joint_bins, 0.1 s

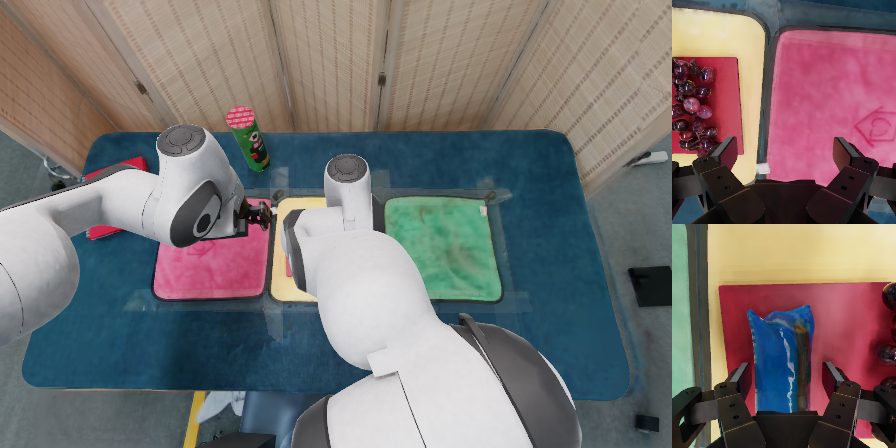R joints 41 33 -20 -114 19 144 135, 568 -39 31, 0 0 -100, -13 99 0, 62. L joints 40 16 -46 -127 16 137 110, 542 197 138, 0 -1 -100, -14 99 -1, 85. Camera 231 -57 881, 40 6 -91, 5 -100 -4

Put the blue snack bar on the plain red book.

128 127 128 127 128 128 128 187 128 128 128 128 128 128 128 254
